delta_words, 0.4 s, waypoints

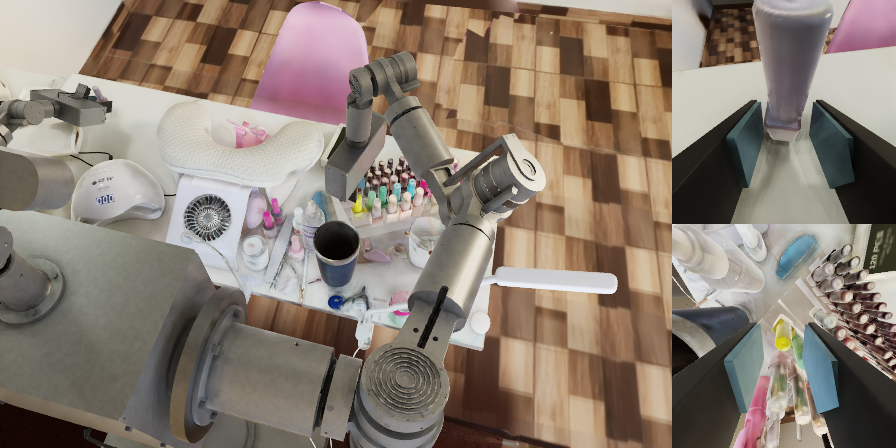R 36 864 588, 0 100 0, 50 0 86, 29. L -619 1021 962, 33 64 69, 91 -1 -42, 35. Camera 1049, 0 86 51, 100 0 0

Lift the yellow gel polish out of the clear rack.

R down 33 near 1 tipaway 0 close 4 L left 15 up 32 near 34 tipaway 0 close 1
